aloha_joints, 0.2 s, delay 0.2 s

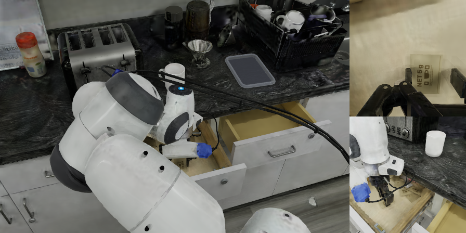R joints 42 61 -47 -111 70 137 -36, 567 -69 -138, -1 1 -100, 25 97 1, 58. Camera -114 160 773, 70 -22 -68, -30 -95 0
[0.730, 1.062, -0.817, -1.942, 1.218, 2.394, -0.632, 0.66]

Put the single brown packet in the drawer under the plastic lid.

[0.707, 1.092, -0.804, -1.913, 1.230, 2.397, -0.647, 0.66]
